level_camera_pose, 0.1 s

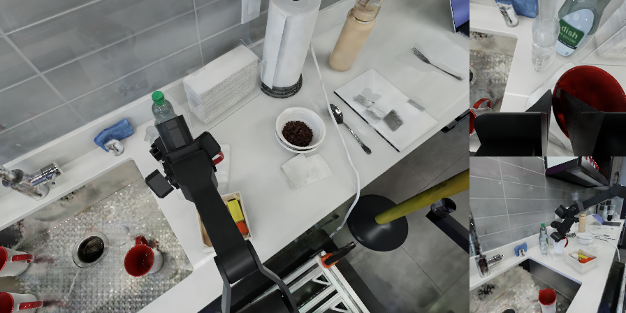R -141 621 283, -30 84 45, 75 -8 66, 9. Camera 750, 0 90 44, 100 0 0
R465655321470584545575492566009

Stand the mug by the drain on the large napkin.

R466654323469583546576492565000
